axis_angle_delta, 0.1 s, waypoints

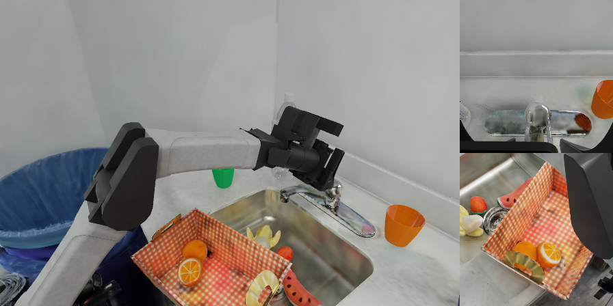R 650 0 129, 88 1 -48, 1 -100 0, 56. Camera 188 -333 515, 45 75 -49, 85 -53 -4

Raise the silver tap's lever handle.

position: -0.1 0.0 0.4; rotation: -0.01 -0.96 -0.27 0.6; gripper: 5.5
